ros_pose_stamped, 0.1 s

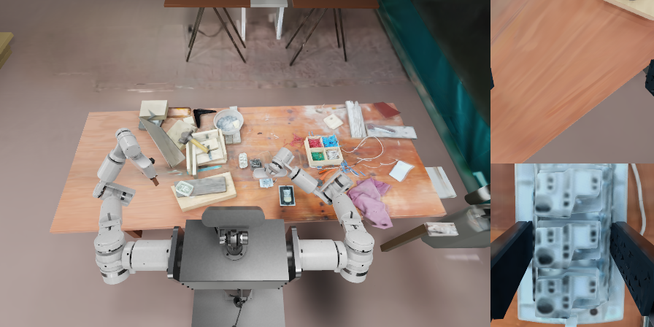R 496 -154 69, 35 3 -93, 9 -100 0, 46. L 408 426 227, -6 -2 -100, -66 -75 6, 94. Camera -165 -22 1336, 51 -1 -86, -1 -100 1
right_pose: {position: {x: 0.4958, y: -0.1541, z: 0.0685}, orientation: {x: -0.983, y: -0.043, z: -0.181, w: 0.008}}
right_gripper: {position: 0.0461}
left_pose: {position: {x: 0.4085, y: 0.4262, z: 0.2273}, orientation: {x: 0.934, y: -0.356, z: -0.027, w: 0.020}}
left_gripper: {position: 0.0940}

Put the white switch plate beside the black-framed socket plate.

right_pose: {position: {x: 0.4500, y: -0.1595, z: 0.0604}, orientation: {x: -0.984, y: -0.021, z: -0.176, w: 0.004}}
right_gripper: {position: 0.0000}
